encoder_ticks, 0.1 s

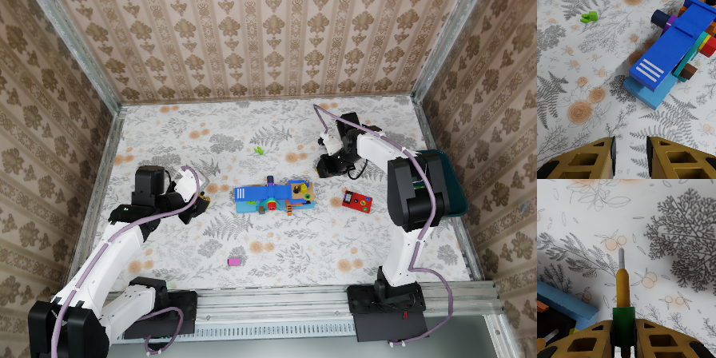R joints 8 111 75 -42 -21 -7, 378 -177 56, 13 38 -92, 35 -88 -32, 13. L joints -13 58 36 -26 28 28, 261 179 150, 50 -56 -67, -74 -67 0, 21. Camera -138 -9 939, 49 1 -87, -3 -100 -2
2138,3308,2901,1571,1808,1972,13,1900,2710,2462,1749,2361,2362,21

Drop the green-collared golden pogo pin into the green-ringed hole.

2138,3266,2937,1463,1772,2121,0,1900,2710,2462,1750,2361,2362,20
